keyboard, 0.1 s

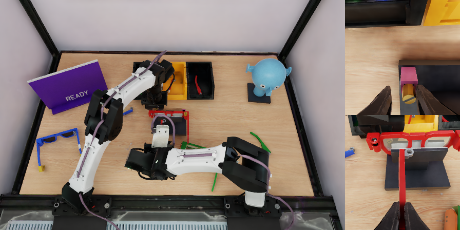R -34 855 388, 3 55 84, 100 0 -4, 6. L -61 911 552, -1 100 -2, 100 1 -2, 25. Camera 964, 1 87 50, 100 -1 0

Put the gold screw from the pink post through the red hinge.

R> x6
